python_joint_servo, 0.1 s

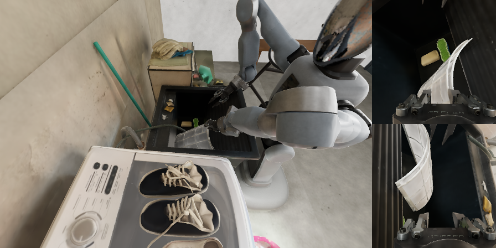R joints -112 -60 9 138 39 5 63, 365 -222 287, 72 35 -60, 67 -9 74, 41. L joints 118 70 -63 -123 -67 14 -12, 405 -40 272, 35 -49 -80, -84 21 -50, 29. Camera 502 524 1015, 3 -62 -79, -100 -5 0
right.servo_j([-1.957, -1.054, 0.160, 2.410, 0.674, 0.096, 1.107])
right.gripper.move(0.041)
left.servo_j([2.055, 1.219, -1.108, -2.142, -1.163, 0.239, -0.216])
left.gripper.move(0.029)

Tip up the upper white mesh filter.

right.gripper.move(0.040)
left.servo_j([2.070, 1.226, -1.104, -2.142, -1.160, 0.243, -0.232])
left.gripper.move(0.030)
